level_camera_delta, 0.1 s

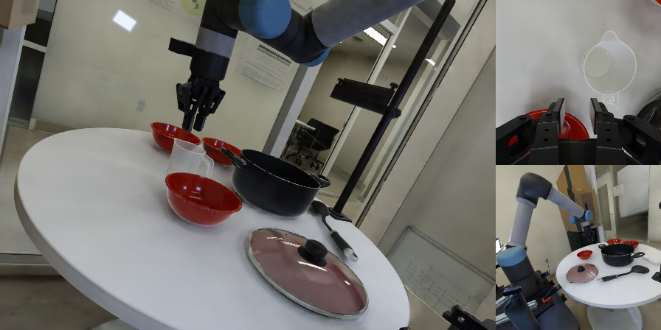R -79 122 672, 8 99 11, 53 -14 83, 27. Camera 280, 10 24 97, 92 -39 0

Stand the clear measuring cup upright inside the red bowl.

R494497529497501502501
